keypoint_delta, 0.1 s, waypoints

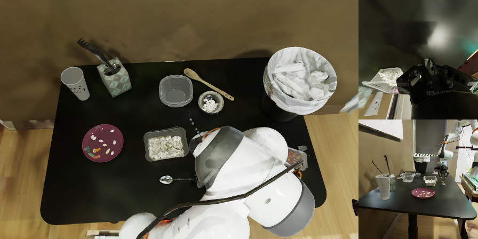R 82 1113 282, -42 91 -2, 7 0 -100, 24. Camera 1137, 0 89 45, 100 0 0

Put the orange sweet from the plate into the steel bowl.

R500441499500500495500500504
